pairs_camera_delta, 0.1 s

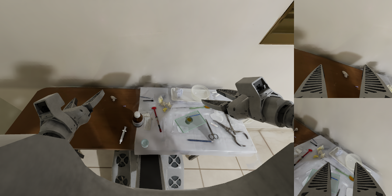R 284 -5 518, -24 -19 95, 84 -53 10, 74. L -253 -6 516, -3 -48 88, 96 -26 -12, 119. Base. Head 0 52. Camera 593, 1 -61 -79

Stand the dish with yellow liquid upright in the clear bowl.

R: position x=-5 y=+5 z=+4 rotation rx=-4.0 ry=-0.9 rz=-9.9 grip=-14 | L: position x=+0 y=+0 z=+0 | base forward=+0 left=+0 turn_left=+0.0
